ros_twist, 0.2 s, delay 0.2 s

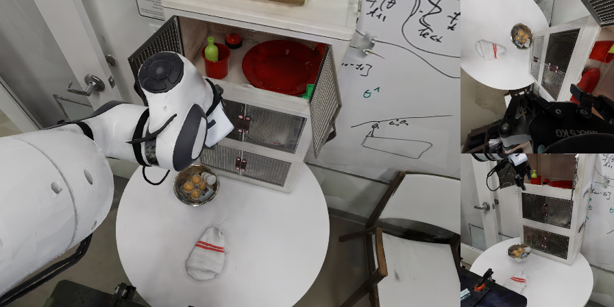R 611 -80 629, 45 -10 -89, 89 9 44, 87. Camera 162 -232 1224, 52 14 -84, 27 -96 0

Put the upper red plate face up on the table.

twist: {linear: {x: 0.130, y: 0.023, z: 0.031}, angular: {x: 0.04, y: -0.43, z: -0.23}}
gripper: {position: 0.087}
